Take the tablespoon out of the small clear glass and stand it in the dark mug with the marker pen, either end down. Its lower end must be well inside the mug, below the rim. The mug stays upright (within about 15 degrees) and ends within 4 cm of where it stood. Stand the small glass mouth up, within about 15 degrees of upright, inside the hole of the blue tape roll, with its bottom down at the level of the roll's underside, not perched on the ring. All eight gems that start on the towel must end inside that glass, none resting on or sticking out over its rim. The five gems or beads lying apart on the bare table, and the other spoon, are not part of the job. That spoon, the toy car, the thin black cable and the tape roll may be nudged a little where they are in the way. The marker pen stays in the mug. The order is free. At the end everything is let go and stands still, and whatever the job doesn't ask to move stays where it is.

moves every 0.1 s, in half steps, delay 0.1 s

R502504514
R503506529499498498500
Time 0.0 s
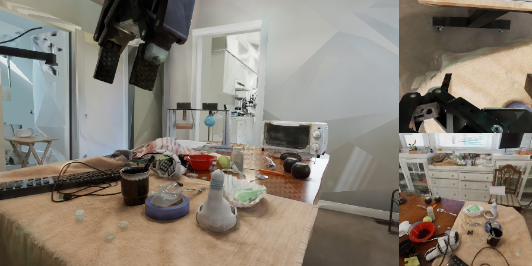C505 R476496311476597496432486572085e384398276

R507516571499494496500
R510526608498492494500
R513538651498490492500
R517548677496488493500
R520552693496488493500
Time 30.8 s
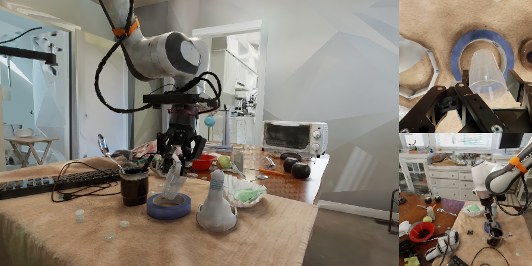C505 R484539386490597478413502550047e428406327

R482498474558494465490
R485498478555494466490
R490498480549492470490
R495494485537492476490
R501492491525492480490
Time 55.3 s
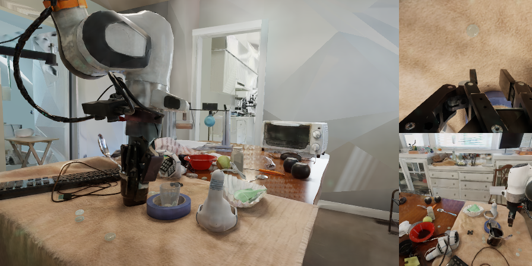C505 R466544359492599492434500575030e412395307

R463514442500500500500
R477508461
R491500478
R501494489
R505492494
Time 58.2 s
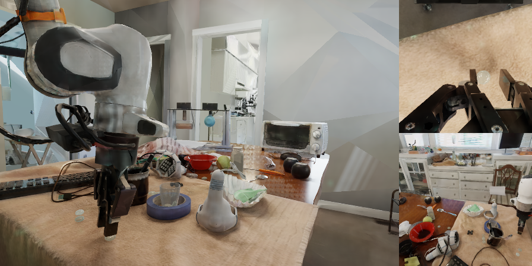C505 R458555348491599493434499575030e415396308

R506524500
R506522500
R506516500
R507512502
R507508502
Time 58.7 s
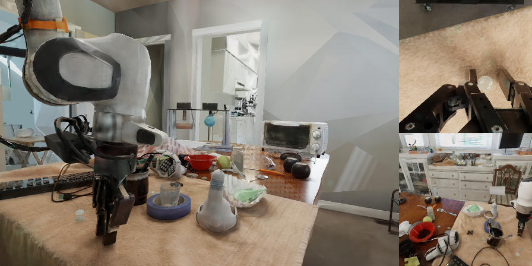C505 R458558348491599493433499575030e418397310

R507508502
R507508502
R507508502
R507508502496502501470
R504508501498502501470
R504508499499502503472
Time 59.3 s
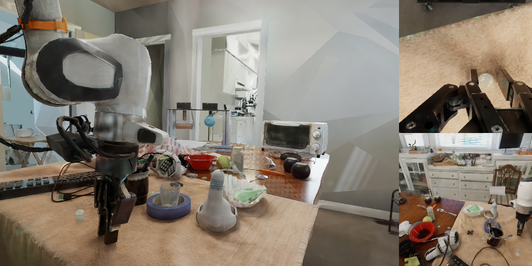C505 R459558349492599492434500575023e418397310

R499508496497502503481
R498508494497502503482
R498508494497502503482
R499494496497500503482
R501482496
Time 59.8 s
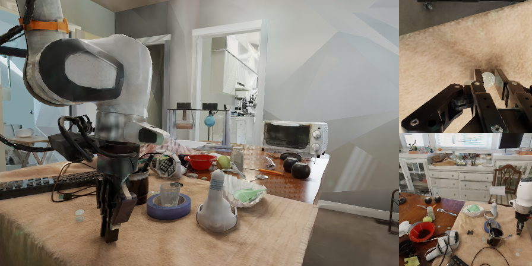C505 R459558349492599492434501575018e418397310

R504454501
R509426508
R521416527500496500490
R531416545504492499490
R544424576504486499490
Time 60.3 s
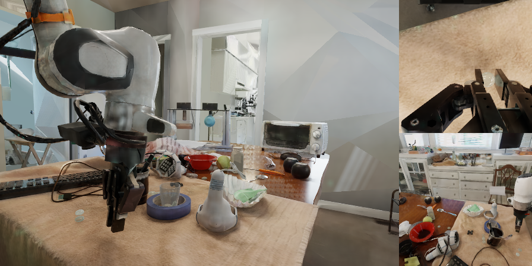C505 R462553351491599490434502575018e416396309

R555432602504482501490
R562438621504480501490
R567446628503478501490
R561460615501478504490
R553470599499480504490
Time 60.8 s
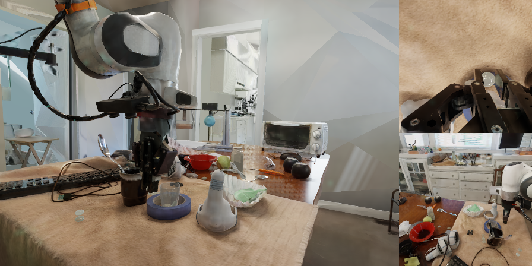C505 R475541369496600493428502569018e417397310

R539494574499484504490
R527512554499486504490
R511524534499488504490
R500526521499490504490
R496514516499492503490
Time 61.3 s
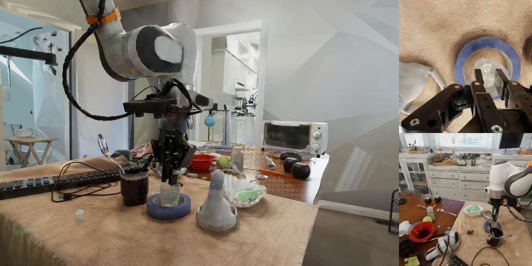C505 R482542380495600493424501565018e424400317

R496500514501492502490
R495492512502494499490
R492490509502494499490
R492488509502494499490
R492488509502494499490
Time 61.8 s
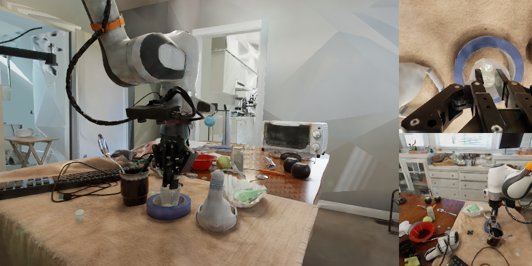C505 R483545381494600492424501564018e427402319

R492488509
R495488504
R496490501
R497490499
R497492497
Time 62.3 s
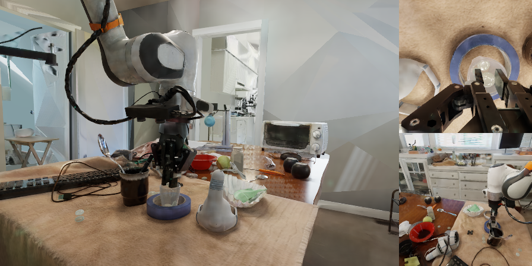C505 R482544382495600492422501562018e426402319

R496494495
R494498495
R494500494
R494502494
R494500495
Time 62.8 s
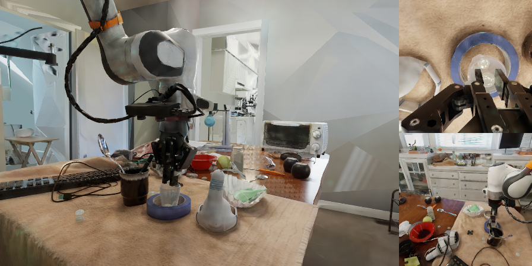C505 R482543382495600493422501562018e426401319

R497500497
hold
hold
hold
hold
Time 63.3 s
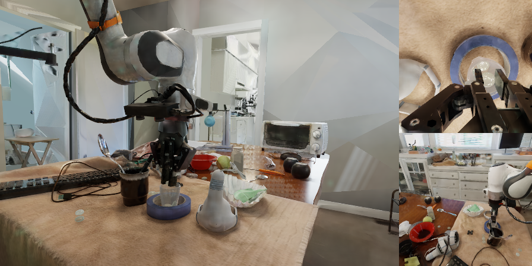C505 R482543382495600493422501563018e426401319

R500500500500500500514
R500500500500500500511
R500500500500500500511
R500500500500500500505
R497486499
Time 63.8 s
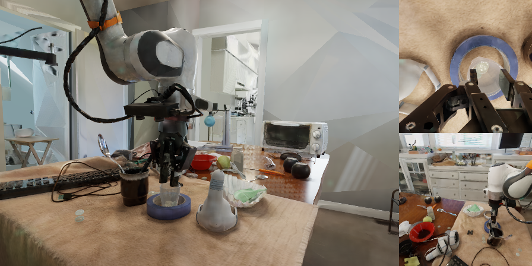C505 R482543382495600493422501563029e425401318

R497474497
R480466489500498500500
R465464482500494500500
R426480464498490501500
R394494449498486501500
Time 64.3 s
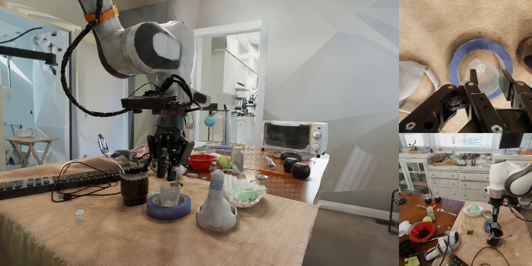C505 R478539380494600492421500561029e420399315

R365512441498484501500
R348522442500482500500
R347530453501482497500
R355536463501482497500
R380536476503484495500
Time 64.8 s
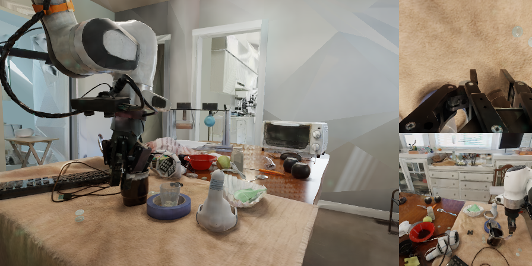C505 R453543370492599488415499552029e411396310

R400534487503488495500
R432524498505494494500
R455516503505498496500
R480508510505500496500
R493502513505502496500
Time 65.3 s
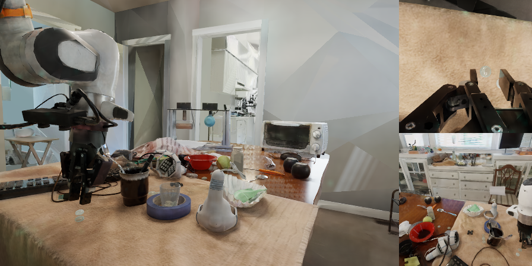C505 R436549366493599486411499545029e405395308

R498498515505502494500
R501498516505504494500
R501498516505504494500
R501498516505504496500
R500498513
R498498507
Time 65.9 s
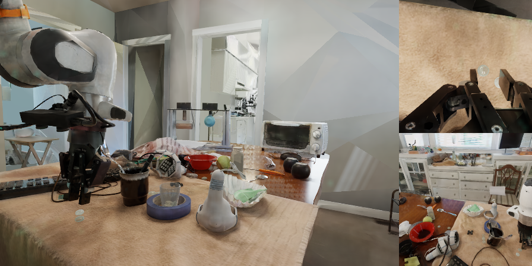C505 R436549367494599488411500545029e405395308

R499500504
hold
hold
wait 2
R501512497
R501526496
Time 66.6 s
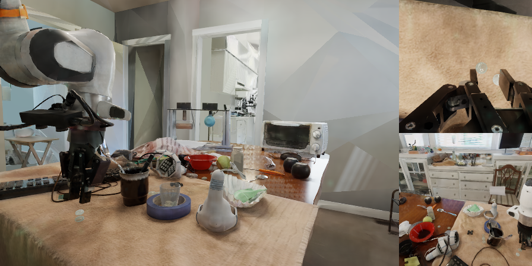C505 R435549368494599489411500546029e405395308

R498544492
R497560490
R500560492
R503554495
R506544498
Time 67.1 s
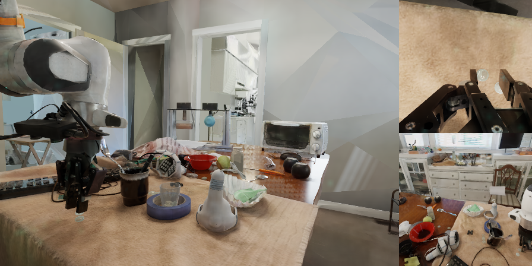C505 R434554366495599490411500546029e408396312

R507536502
R509530503
R510528505
R510524505
R510520505
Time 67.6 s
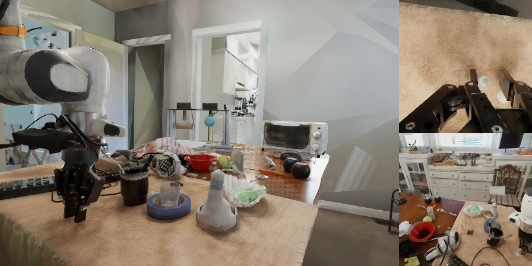C505 R434559366495599490411500546029e412397316

R510516505
R511514507
R511514507
R510514505
R507512502496498501471
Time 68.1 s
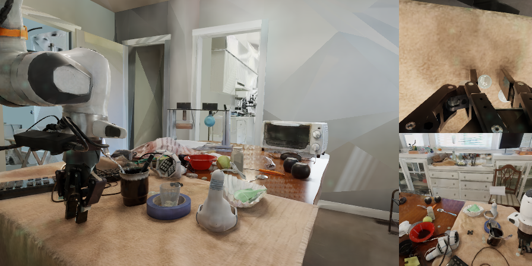C505 R435559367495599490411501546029e413397317

R504512499497498503471
R501514497497498503473
R495514497497498503482
R494514495497498503484
R494514495497498503484
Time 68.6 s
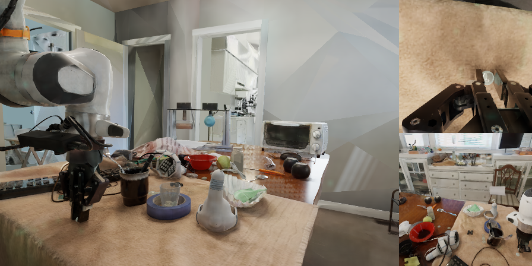C505 R436559367496599490411501546016e414398317

R495500497497500503484
R496484499
R503454503
R509426508
R541410517503496501490
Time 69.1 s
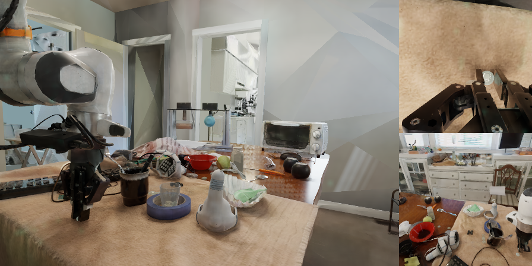C505 R436558367495599489412501547016e413397316

R565404522506492498490
R604408526508492498490
R631416531510492497490
R645432537510492497490
R648444540510490497490
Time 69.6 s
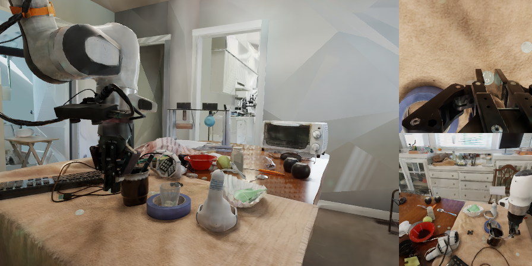C505 R457542374499600495411501546016e411396310

R633464538506488498490
R616482537504488501490
R585510532501490504490
R561530527501490504490
R531540520499492504490
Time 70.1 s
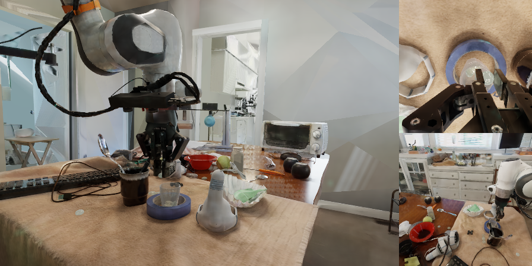C505 R479538379502600500410502544016e417397312

R513540515499492503490
R504526511501492502490
R499510511500494500490
R499498509502494499490
R498492507502494499490
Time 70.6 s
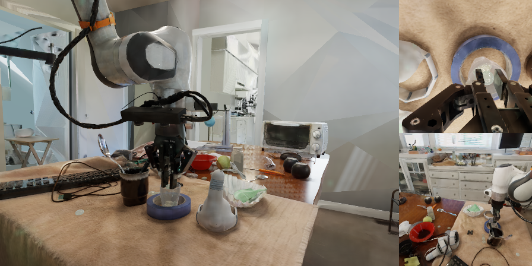C505 R482544381500600499409501543016e424400317

R498490507
R495492506
R495492506
R495494504
R493494504
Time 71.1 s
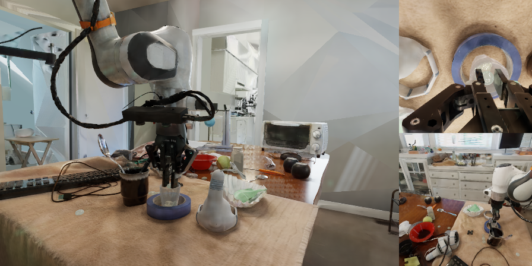C505 R482544381500600499409501541016e424400317

R492494502
R494494502
R494494502
R496496499
R495498497
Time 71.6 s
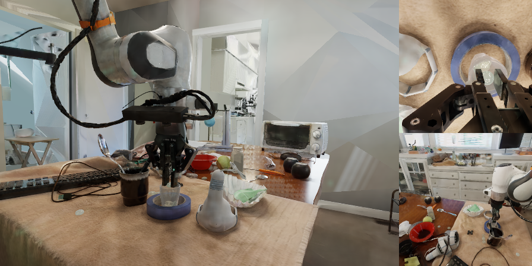C505 R482544382501600499408501540016e424400317

R495500497
R494500495
R494500495
R494500495
R497500497
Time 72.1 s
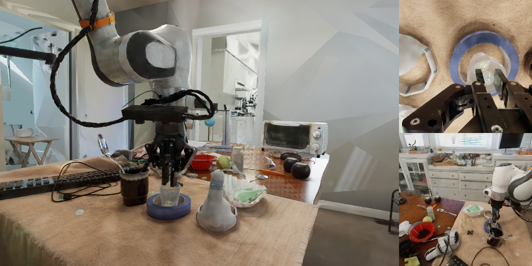C505 R482543382500600500408500540016e424400317

hold
hold
hold
hold
R500500500500500500514
R500500500500500500512
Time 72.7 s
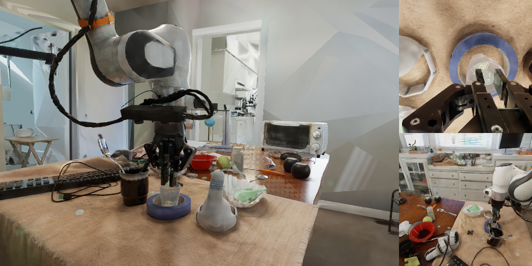C505 R481543382500600499408500540016e423400317

R500500500500500500512
R500500500500500500505
R499486498
R497474499
R476468491
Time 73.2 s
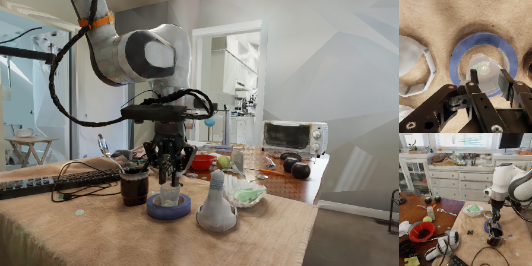C505 R482543382500600500408500540028e423400316

R457468482
R415480463496500501500
R382494449
R350506442496500501500
R333514441496502499500
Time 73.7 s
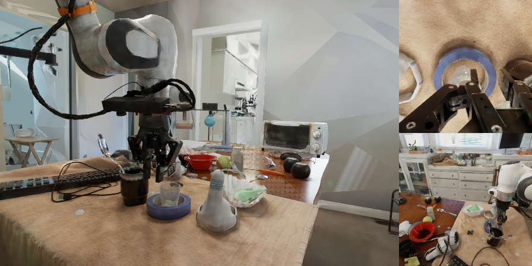C505 R470540377498600498408499539028e415397312

R333522461
R341528480499504496500
R370532500
R396534517
R434526524501504496500
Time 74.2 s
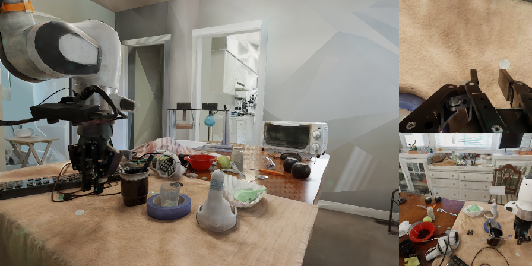C505 R439546371497600494407499537028e404394306

R458522528
R480516525
R494514521
R501512518
R501512518
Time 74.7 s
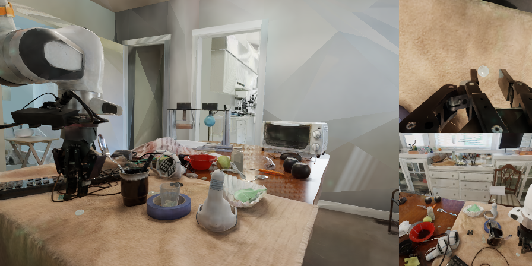C505 R431548373498600494407500537028e403394307

R503510518
R503510516
R502506512
R503504510
R504500505
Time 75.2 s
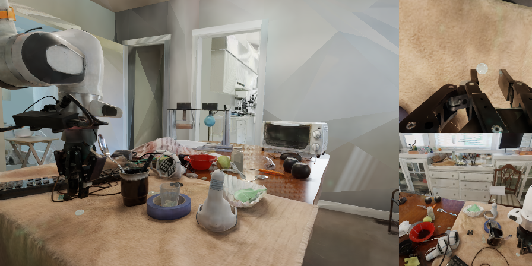C505 R431549375499600495408501539028e404395309

R504498501
R503498497
R503498495
R503498495
R501498496
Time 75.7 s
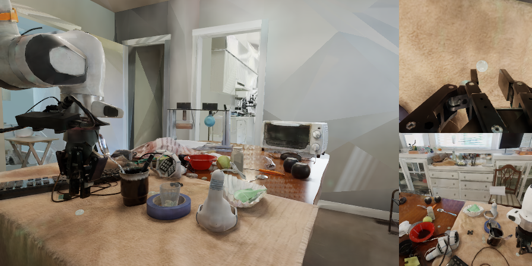C505 R432549375498600495408501539028e405395310

R501498496
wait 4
R499510496
R498524494
R498542494
R497558497
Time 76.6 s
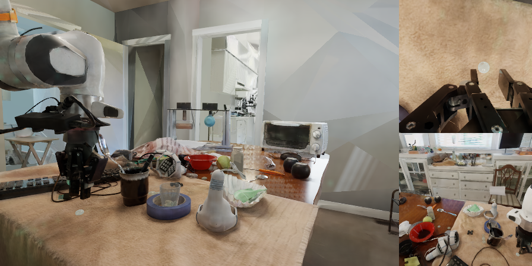C505 R432550374499600495408501538028e406395311

R494558500
R494552502
R495540506
R500532506
R503526510
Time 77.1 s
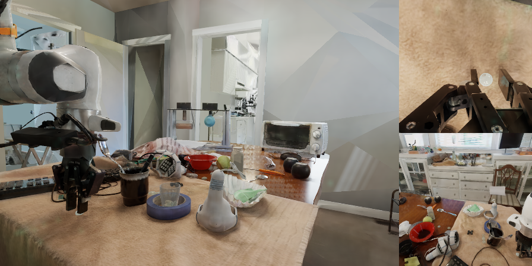C505 R431558373499600494407502537028e412397317

R505522509
R503518510
R501518510
R500518508
R500518508
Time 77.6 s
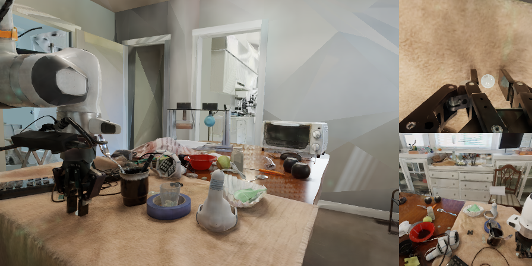C505 R431559373500600495407502537028e413398318

R500518508
R499516509
R497516509501502504472
R496516508501502504472
R496516508501502504474
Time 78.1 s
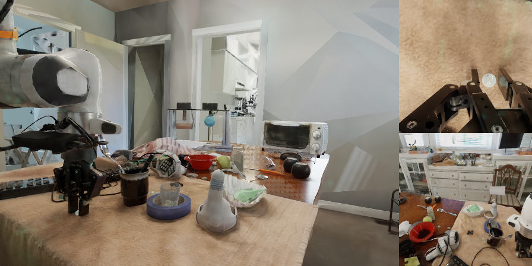C505 R432559373500600495407502538017e413398318

R496514508501502504484e514508519
R496512508499502504484
R496512508499502504484
R496500508
R496488508
R497462505
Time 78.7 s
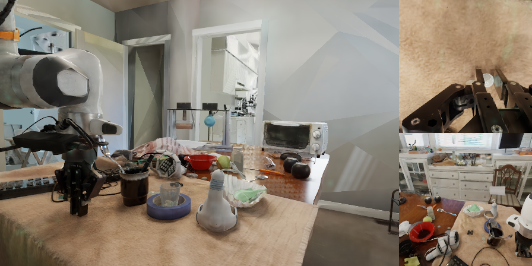C505 R432559373499600495408501539016e413398318

R501436504
R516428491498504501490
R530430476499506498490
R558440457499516498490
R578452442498524501490
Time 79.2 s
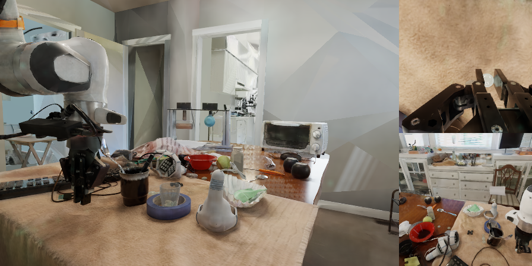C505 R435551374498600495410501543016e408396312

R606456451499532503490
R623456466499538504490
R631454504497540505490
R632452535497540505490
R625458558497538505490
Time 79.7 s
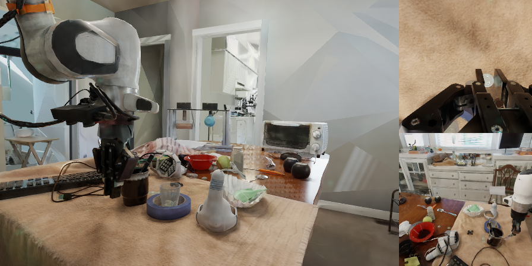C505 R456544368497600495421501562016e409395307

R618468570495536506490
R602482567494532506490
R590490562494528508490
R569512548496522508490
R551528537495516506490
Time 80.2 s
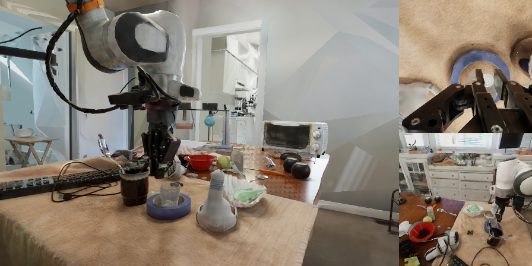C505 R477537378496600496436500577016e418397312

R528536523495510506490
R513538515495506506490
R505524511
R505512509
R504502507
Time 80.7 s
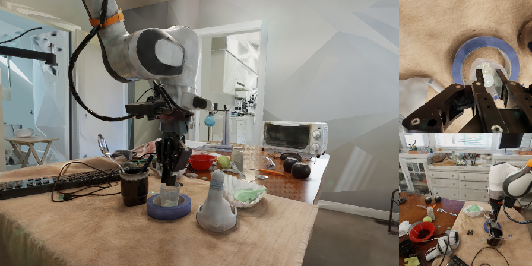C505 R482543381493600494440500580016e425401318

R502498506
R502498506
R501498504
R501500504
hold
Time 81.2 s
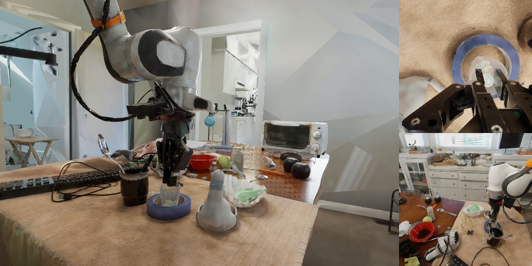C505 R482543382493600495441500581016e426401318

hold
hold
hold
hold
hold
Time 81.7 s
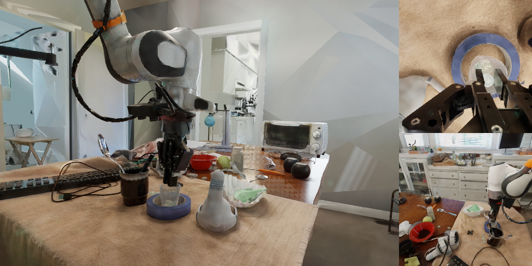C505 R483543382493600495441500581016e426402318

hold
hold
hold
hold
hold
R500498500500500500514
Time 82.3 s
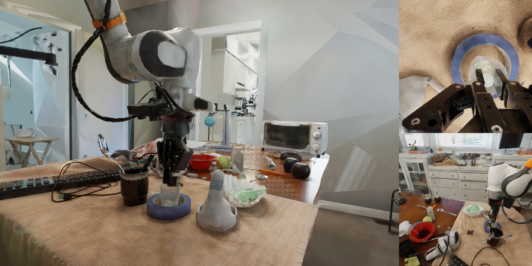C505 R482543382492600494441500581016e426402319

R498498501500500500514
R498498501500500500514
R498498501500500500507
R498486501
R500472500
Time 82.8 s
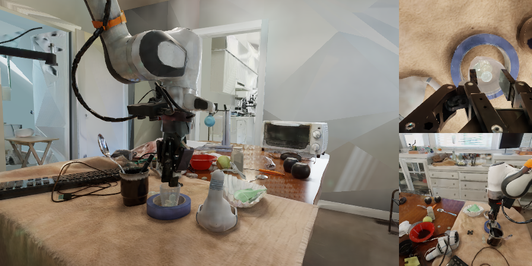C505 R482543382492600494441500581030e426401319

R497460509499506503500
R491450518497512505500
R481456539496524514500
R472466559496534520500
R469490575494544527500
